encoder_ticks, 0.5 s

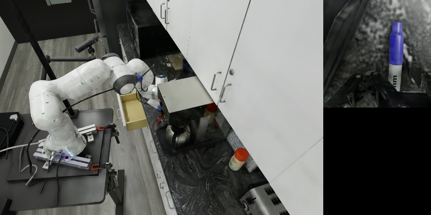R joints 24 71 12 -82 -41 143 22, 534 333 17, 5 -22 -97, -64 75 -20, 49. Camera 438 -577 1162, 5 66 -75, 100 -8 0
2318,2857,2185,1110,1576,3671,2303,49

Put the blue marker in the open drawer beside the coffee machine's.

2321,2867,2183,1124,1575,3671,2300,49
